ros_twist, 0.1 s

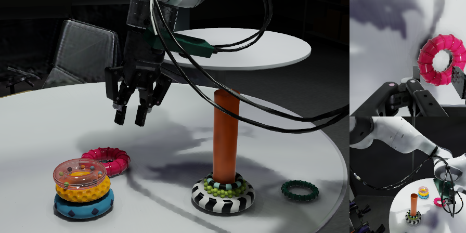R 659 -336 89, 16 24 -96, 59 76 29, 40. Camera 323 539 456, 26 -90 -36, -96 -27 0

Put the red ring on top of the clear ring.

twist: {linear: {x: 0.000, y: 0.000, z: 0.000}, angular: {x: -0.01, y: -0.03, z: 0.01}}
gripper: {position: 0.039}
